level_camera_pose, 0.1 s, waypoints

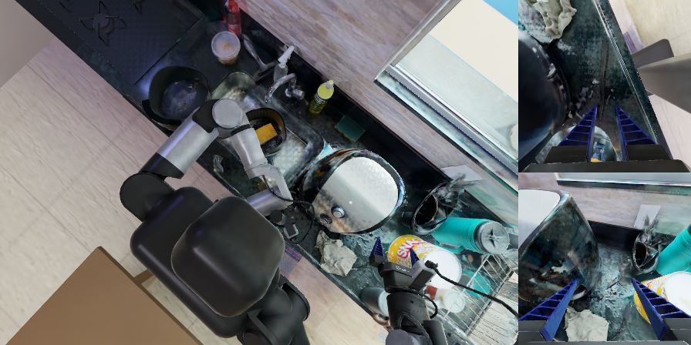R 426 757 -130, 25 57 78, 95 3 -33, 103. L 101 955 -33, 23 95 -19, -90 13 -42, 36. Camera 1153, 1 99 12, 100 -1 0
R607689217525557578595503467103 L525739242523595481410513458036

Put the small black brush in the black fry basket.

L534739229518596479406511469035
